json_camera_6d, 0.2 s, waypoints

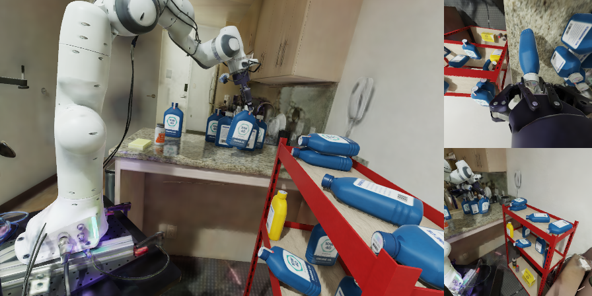R 128 -190 1021, 30 91 28, -6 -28 96, 41. Camera 342, 15 -95 -27
{"arm": {"position": [0.128, -0.190, 1.021], "rotation": [-0.953, 0.301, 0.032, -0.055, -0.278, 0.959], "gripper": 0.041}}

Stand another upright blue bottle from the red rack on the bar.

{"arm": {"position": [0.132, -0.199, 1.063], "rotation": [-0.931, 0.344, 0.126, 0.029, -0.274, 0.961], "gripper": 0.001}}
